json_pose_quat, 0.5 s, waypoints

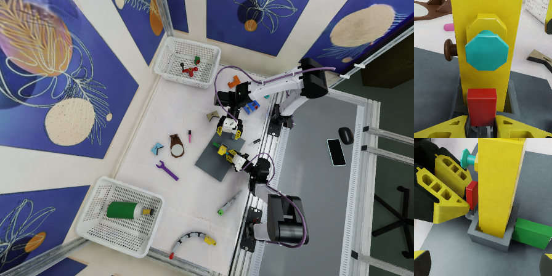R 253 -94 110, -10 81 -58, 99 6 -8, 69. L 219 -17 57, 91 -33 -24, -25 -92 32, 15. Camera 293 115 847, 8 -22 -97, -95 -31 -1
{"right": {"position": [0.253, -0.094, 0.110], "rotation": [0.357, -0.621, -0.636, -0.286], "gripper": 0.069}, "left": {"position": [0.219, -0.017, 0.057], "rotation": [0.205, 0.788, -0.007, 0.580], "gripper": 0.015}}

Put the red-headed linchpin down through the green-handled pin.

{"right": {"gripper": 0.070}, "left": {"position": [0.219, -0.022, 0.046], "rotation": [0.207, 0.786, -0.005, 0.582], "gripper": 0.000}}
